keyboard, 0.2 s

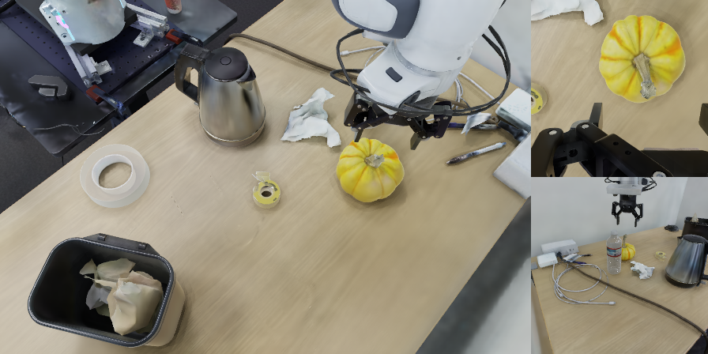R 197 574 355, 0 100 0, 99 0 -16, 88. Camera 743, 0 89 45, 100 0 0

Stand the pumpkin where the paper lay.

> f1 w1
